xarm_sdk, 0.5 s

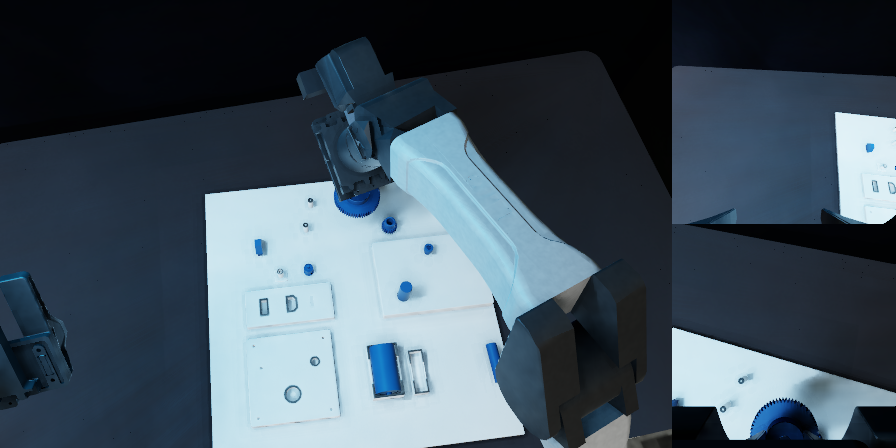R 501 -117 91, 43 8 -90, 17 -99 -1, 30. L 339 247 244, 77 -1 -64, 0 -100 1, 73. Camera 152 -4 769, 41 -10 -91, -23 -97 0
right.set_servo_cartesian([500.5, -116.6, 91.4, -179.3, -25.8, 9.6])
right.set_gripper_position(342)
left.set_servo_cartesian([338.7, 247.2, 244.3, 179.0, -50.1, 0.8])
left.set_gripper_position(842)

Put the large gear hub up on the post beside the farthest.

right.set_servo_cartesian([494.7, -53.7, 82.4, -179.4, -25.7, 9.8])
right.set_gripper_position(194)
